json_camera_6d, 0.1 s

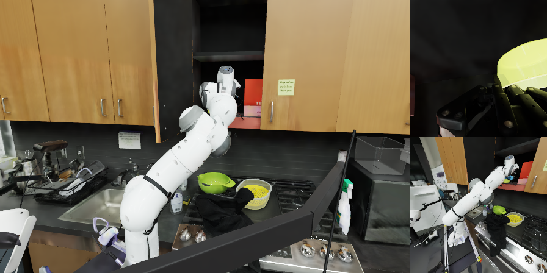R 119 -187 1422, 4 45 89, -96 -23 16, 7. Camera 861, 0 -98 -22
{"arm": {"position": [0.119, -0.187, 1.422], "rotation": [-0.273, 0.865, -0.421, -0.961, -0.226, 0.159], "gripper": 0.007}}

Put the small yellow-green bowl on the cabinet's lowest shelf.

{"arm": {"position": [0.111, -0.183, 1.423], "rotation": [-0.259, 0.868, -0.424, -0.965, -0.211, 0.158], "gripper": 0.003}}
